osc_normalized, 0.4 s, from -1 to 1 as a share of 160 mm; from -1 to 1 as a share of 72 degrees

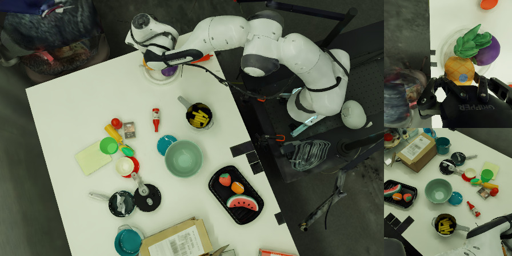R 592 -432 44, 0 0 -100, -11 99 0, 74. Camera 621 225 1452, -7 -20 -98, -95 33 0

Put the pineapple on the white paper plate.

[-0.009, -0.003, 0.024, 0.000, 0.000, 0.000, -1.00]
